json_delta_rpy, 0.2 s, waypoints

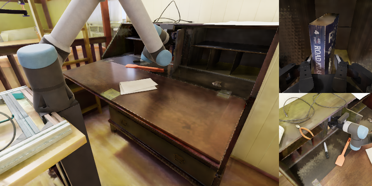R 775 -77 115, 93 11 -34, 12 -99 0, 43. Camera -102 -600 272, 63 61 -48, 69 -72 -1

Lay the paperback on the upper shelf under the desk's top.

{"arm": {"position": {"x": -0.5, "y": -2.6, "z": -1.8}, "rotation": {"roll": 0.0, "pitch": 0.0, "yaw": -4.1}, "grip": 0.42}}
